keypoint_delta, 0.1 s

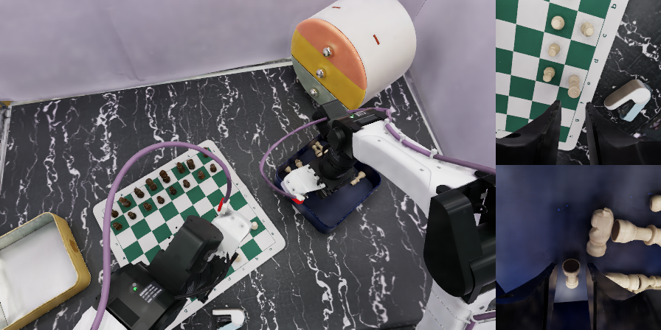R 196 731 279, -14 99 -9, -56 0 83, 29. L -74 646 63, 30 89 34, 77 -2 -63, 24. Camera 754, 0 92 40, 100 0 0

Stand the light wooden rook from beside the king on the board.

R501502501501500494496501502 L500500500503500497497500503
